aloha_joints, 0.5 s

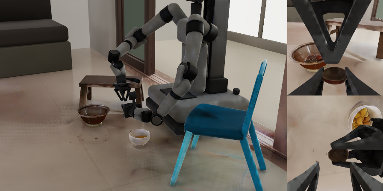R joints -47 26 -58 -84 -53 -53 -55, 417 1 222, -3 24 -97, -15 96 25, 44. L joints -28 27 -73 -49 56 -55 -54, 413 15 186, 17 -99 -1, -99 -17 1, 30. Camera 931 1690 885, -33 -88 -34, -94 35 0
[-0.496, 0.474, -1.273, -0.855, 0.983, -0.960, -0.937, 0.33, -0.827, 0.455, -1.017, -1.461, -0.922, -0.924, -0.959, 0.49]

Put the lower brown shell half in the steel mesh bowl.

[-0.496, 0.474, -1.273, -0.855, 0.983, -0.960, -0.937, 0.29, -0.790, 0.420, -1.019, -1.438, -0.972, -0.907, -0.942, 0.50]
